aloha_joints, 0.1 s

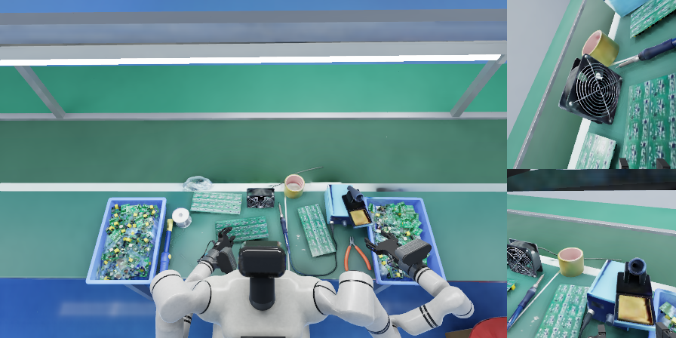R joints -18 103 -20 -100 -91 -110 118, 237 -409 199, 75 33 -57, 41 -91 1, 62. L joints 48 -118 124 122 143 29 -78, 295 122 75, 78 -35 -52, -62 -27 -74, 35. Camera -149 9 1279, 53 2 -85, 1 -100 -1
[0.829, -2.063, 2.167, 2.132, 2.492, 0.498, -1.356, 0.57, -0.306, 1.794, -0.357, -1.745, -1.593, -1.920, 2.067, 1.00]

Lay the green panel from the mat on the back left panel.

[0.849, -2.035, 2.245, 2.091, 2.523, 0.408, -1.284, 0.52, -0.306, 1.794, -0.357, -1.745, -1.593, -1.920, 2.067, 1.00]
